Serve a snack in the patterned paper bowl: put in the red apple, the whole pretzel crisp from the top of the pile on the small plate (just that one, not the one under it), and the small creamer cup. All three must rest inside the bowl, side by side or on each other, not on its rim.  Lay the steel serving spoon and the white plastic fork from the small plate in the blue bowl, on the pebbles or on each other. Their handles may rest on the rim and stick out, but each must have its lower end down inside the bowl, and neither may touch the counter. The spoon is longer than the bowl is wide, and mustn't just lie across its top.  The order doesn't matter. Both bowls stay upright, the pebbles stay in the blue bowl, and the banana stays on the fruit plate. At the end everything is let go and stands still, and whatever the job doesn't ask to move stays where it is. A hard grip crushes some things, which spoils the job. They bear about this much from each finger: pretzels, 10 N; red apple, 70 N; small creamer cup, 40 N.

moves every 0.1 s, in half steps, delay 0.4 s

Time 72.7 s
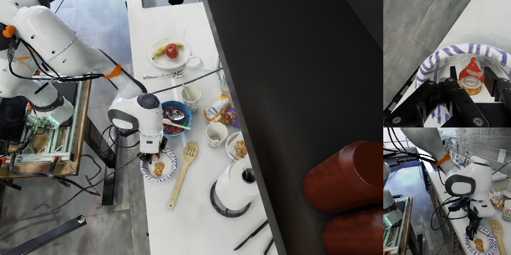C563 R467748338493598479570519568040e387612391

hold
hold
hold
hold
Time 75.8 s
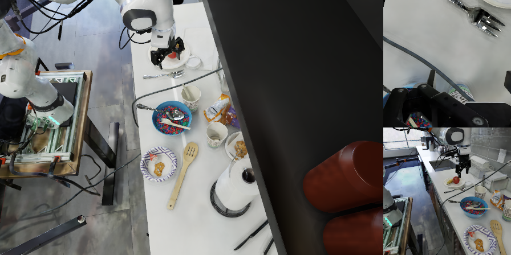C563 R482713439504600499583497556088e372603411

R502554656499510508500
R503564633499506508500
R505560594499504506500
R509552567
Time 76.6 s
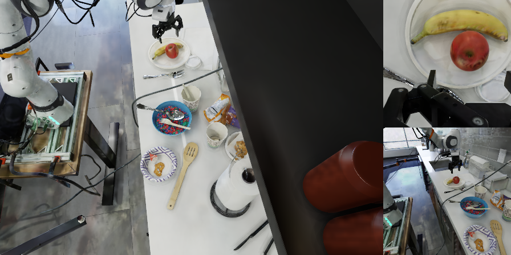C563 R479725486501600499588499548088e386612425

R504496514
R504498512
R502500510
R499500506
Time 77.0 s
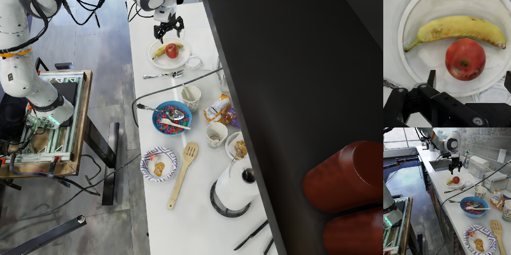C563 R480728489501600499588500548088e389615427

hold
hold
R495498497
R495498497
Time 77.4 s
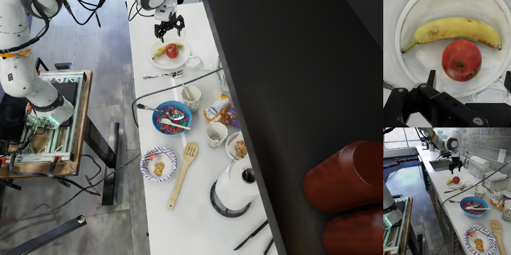C563 R481728490502600500588499548088e390615427

R496498499
hold
hold
hold
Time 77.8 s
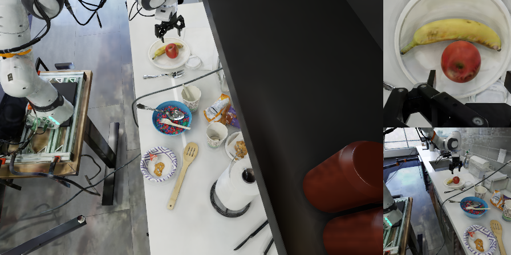C563 R481728490501600500588499548088e390616427

hold
R501522494
R504544489500498502500
R506570487
R506588489
R509588494
R510582496503496495500
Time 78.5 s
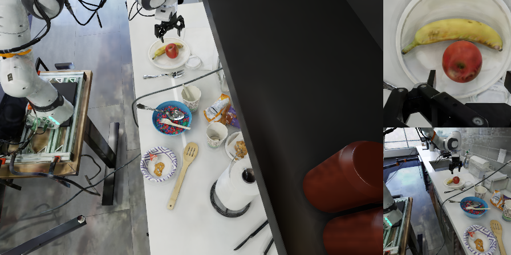C563 R481729490500600499588500548088e391616427

R510564496501496494500
R509550494501496492500
R509530493501496492500
R509516493499496492500
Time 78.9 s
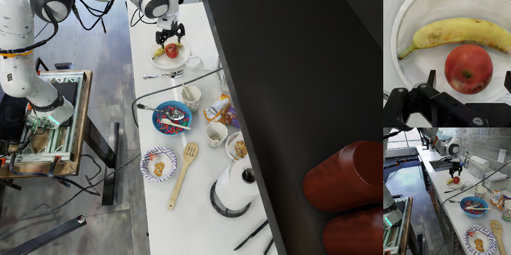C563 R480740489497600499588503547088e395619428

R509508493499496492500
R509504493499496492500
R509504493499496492460
R509504493499496492460
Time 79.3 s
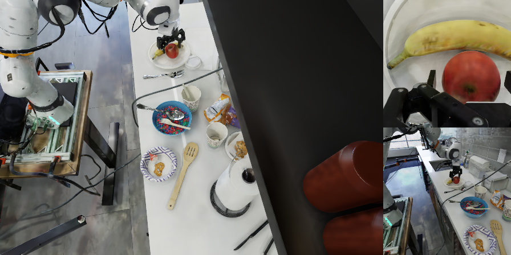C563 R480747489497600500588503547088e398622429

R505504493499496494460
R499504496499498496460
R499504496499498496460
R497502496500498498460
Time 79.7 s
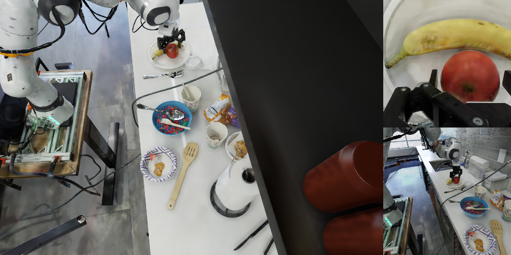C563 R481747489498600500588502547080e398622429

R499502496500498498460
R499502496
R499502496
R499502496
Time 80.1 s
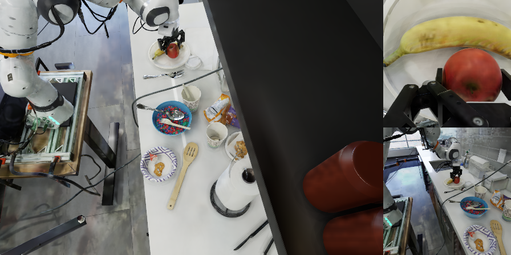C563 R482747489500600500588500548072e398622429

R499502496
R497474492
R496446490
R496410485
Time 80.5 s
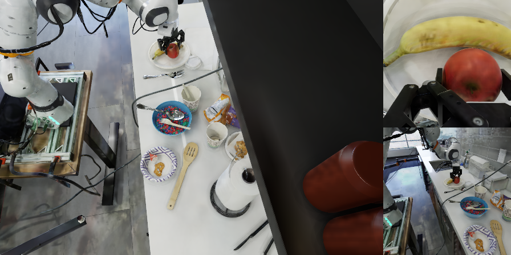C563 R482747489501600500587499549072e397621429

R495378481
R491376483
R486388486
R483424497503502506490
R480456503503502508490
R481476507503502508490
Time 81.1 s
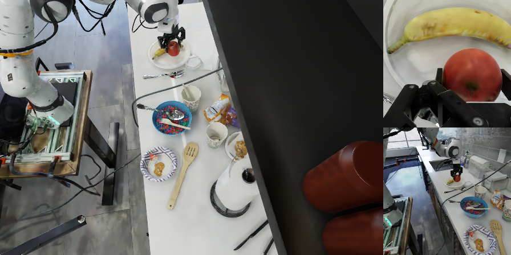C563 R483739486503600499587498549072e394619427

R483482509503500508490
R485482508503500508490
R487478510503500508490
R489478510503500506490
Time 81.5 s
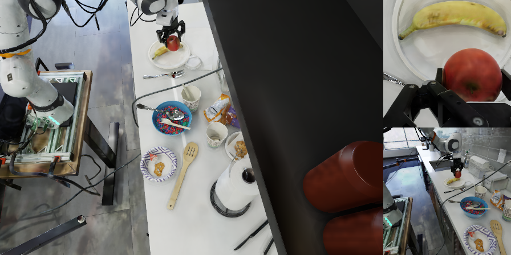C563 R483730484504600498587498549072e390615425

R495480509
R501486508
R503494504
R502502502
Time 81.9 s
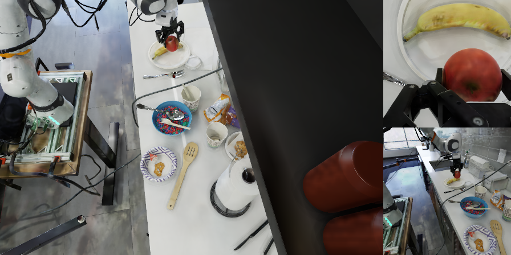C563 R481729484501600499587499549072e389614425

R502506502
R502506502
R502506502
R502506502
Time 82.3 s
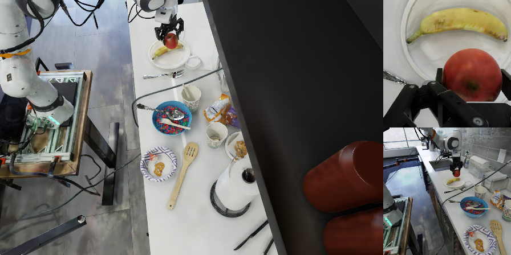C563 R481727485500600500587500549072e389614425

R502506502
R502506502
R502504502
R504502501
R504500501
R504498501
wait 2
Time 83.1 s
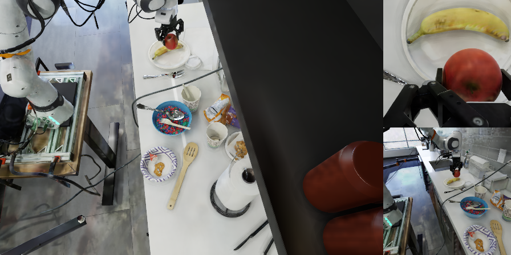C563 R481727485500600500587500549072e389614425

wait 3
R502484471
R505468442
R503446390
R496428349
R479430317500488500490
R465436303500474500490
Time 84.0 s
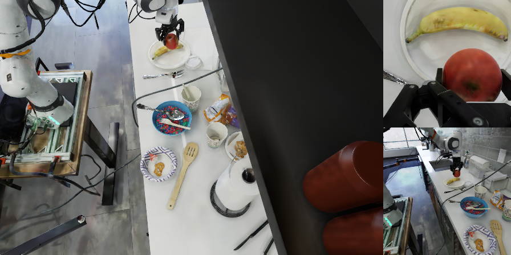C563 R482727484500600500587500549072e389614424

R450456301498464500490
R440470303498458500490
R439482307498456502490
R443486309500456500490
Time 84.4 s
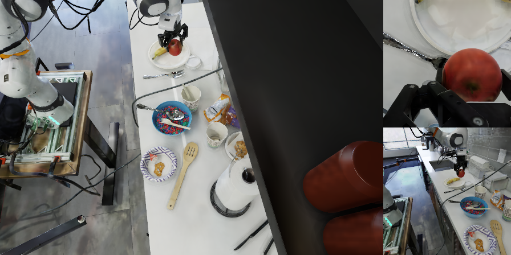C563 R486719465501600501585499552072e385610418

R450488312502456500490
R456490315502458498490
R465492317502460498490
R471494318501462496490
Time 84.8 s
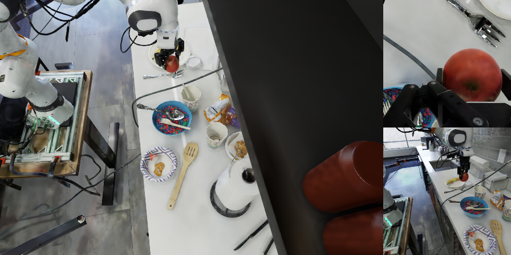C563 R483715434499600500573501569072e375604410

R480496321501462496490
R484498322501464496490
R490500321501464496490
R496502322501464496490
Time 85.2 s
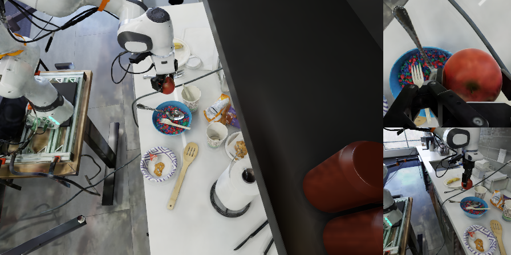C563 R479714405498600499556502583072e370602405

R506512321501464496490
R514524320501464496490
R519552325502474498490
R522576331500484498490
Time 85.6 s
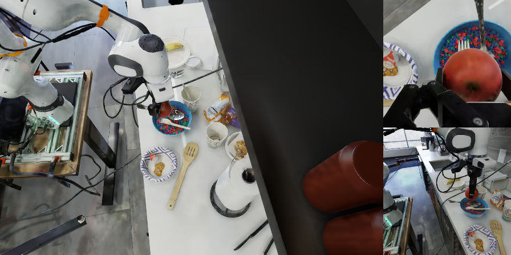C563 R476714376498600500539501592072e370602400

R525604362500492498490
R527622390
R526620433
R523608464
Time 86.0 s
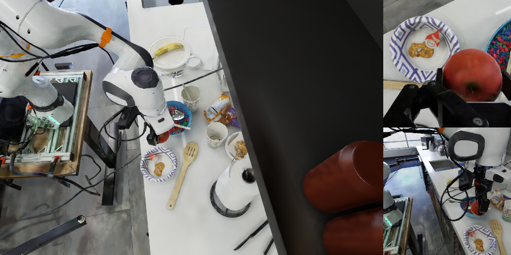C563 R476717349499600501524499597072e375605394

R520580485
R517556491
R513534494
R512524496
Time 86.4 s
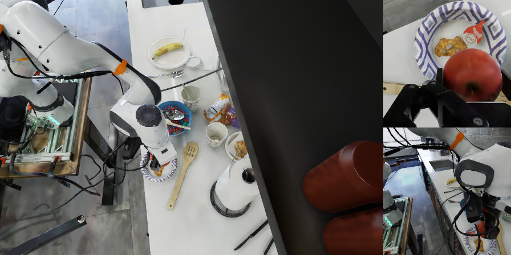C563 R477735334499600501522499598072e387612387

R510514496
R510506496
R510502496
R507498495
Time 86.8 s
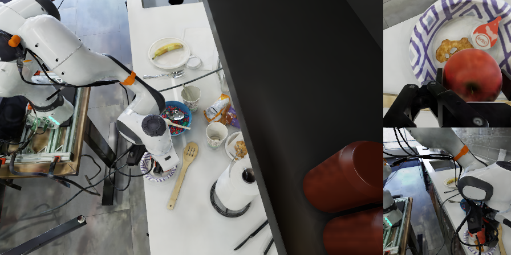C563 R478745333498600501521499598072e393617385

R508498497497502496514
R508500497497502496511
R506500497499502496511
hold
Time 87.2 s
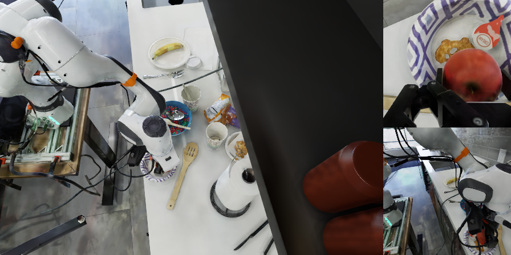C563 R478746333498600501521499598072e393617385

hold
R496502501
R496502501
R496502501
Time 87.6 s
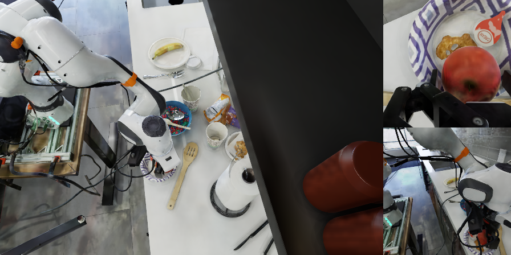C563 R479746332500600500522500598084e393617385

R496502501
R496502501
R496502501
hold
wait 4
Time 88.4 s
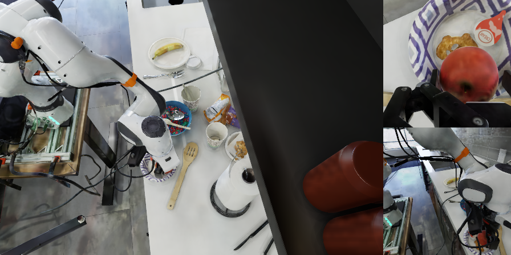C563 R479746332500600501522499598084e393617385

R500472502
R500444502
R498402500
R496366503
R490352504
R486354500
R483382497497500507500
R481412495497502509500
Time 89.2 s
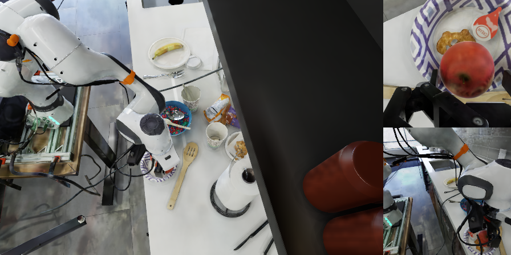C563 R480740332502600501522499598084e391615386

R483450495497502509500
R483474495497504509500
R485488492497504509500
R485492492497504509500
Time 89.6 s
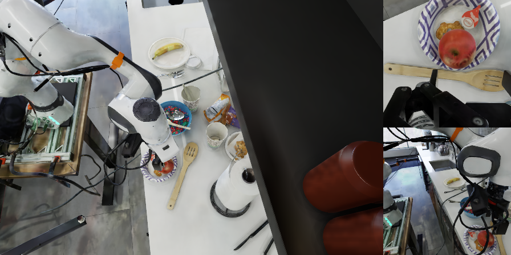C563 R481721333504600501520498598084e383610388

R485492492497504509500
R485492492497504509500
R489490494497504507500
R495490497
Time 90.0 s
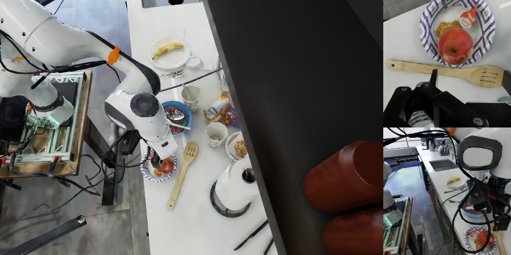C563 R481717333504600501520498598084e382609389

R500492500
R500496502
hold
hold
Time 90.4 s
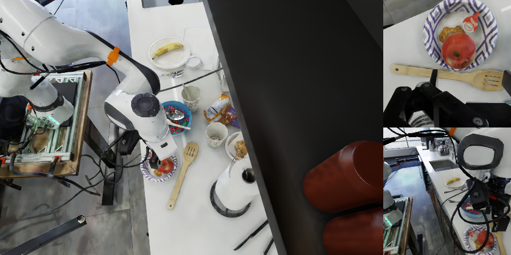C563 R479717332501600501521499598084e382609389

hold
hold
hold
hold
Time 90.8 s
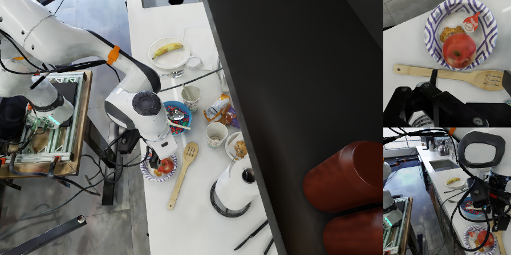C563 R479716332500600500522500598084e382609389

hold
hold
hold
hold
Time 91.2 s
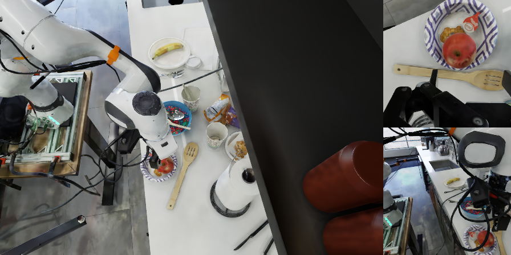C563 R479716332500600500522500598084e382609389

hold
hold
hold
hold
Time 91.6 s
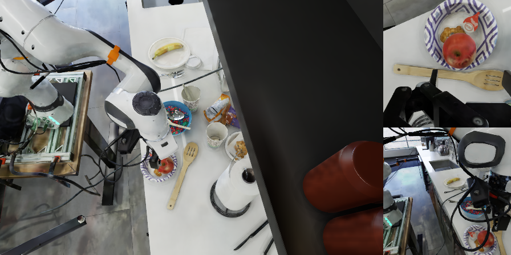C563 R479716332500600500522500598084e382609389

hold
hold
hold
hold
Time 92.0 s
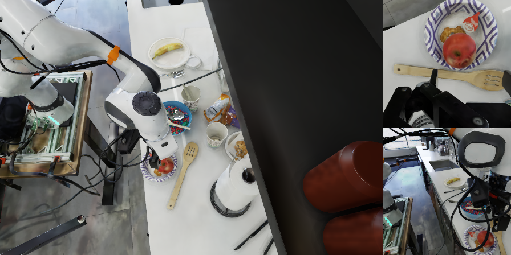C563 R479716332500600500522500598084e382609389

done
